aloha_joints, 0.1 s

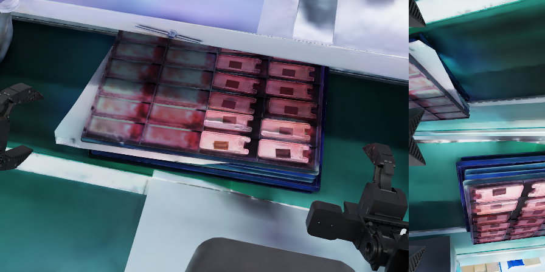R joints -46 -59 74 -148 10 79 14, 484 -156 148, 81 14 -57, 59 -8 81, 108. L joints 12 34 39 -110 141 28 64, 467 477 147, 74 -18 -64, 63 -15 76, 108. Camera -52 19 990, 55 12 -83, 22 -98 0
[0.211, 0.601, 0.684, -1.921, 2.458, 0.491, 1.108, 1.00, -0.806, -1.035, 1.297, -2.587, 0.177, 1.378, 0.252, 1.00]

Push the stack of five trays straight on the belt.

done
